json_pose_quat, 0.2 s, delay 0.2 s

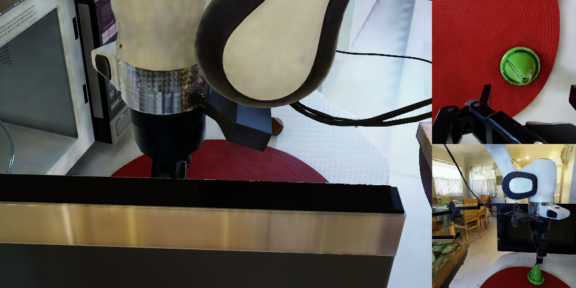R 500 -2 110, 0 0 -100, 10 100 0, 88. Camera 469 494 581, -2 -81 -59, -100 3 0
{"arm": {"position": [0.500, -0.002, 0.110], "rotation": [0.001, -0.049, -0.999, -0.001], "gripper": 0.088}}

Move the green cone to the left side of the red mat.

{"arm": {"position": [0.503, -0.002, 0.109], "rotation": [0.000, -0.049, -0.999, -0.001]}}
